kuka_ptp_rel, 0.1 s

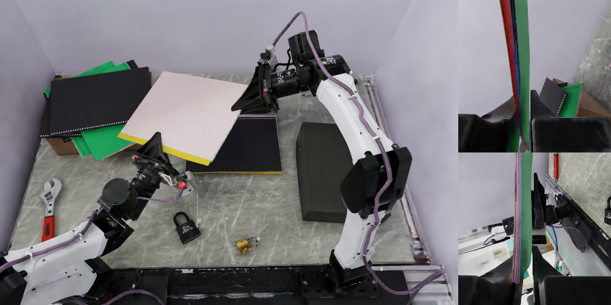R joints 16 108 109 -57 -62 41, 334 -41 327, 1 93 -37, -4 -37 -93, 8. L joints -40 56 15 49 -12 72, 295 145 253, 87 -47 14, -5 -37 -93, 9. Camera -186 5 971, 52 -3 -85, -2 -100 2

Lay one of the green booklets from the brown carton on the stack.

R: GRIP(0.0)
L: PTP_REL {A1 0.02, A2 0.07, A3 0.06, A4 0.03, A5 0.03, A6 -0.01}
L: GRIP(0.0)
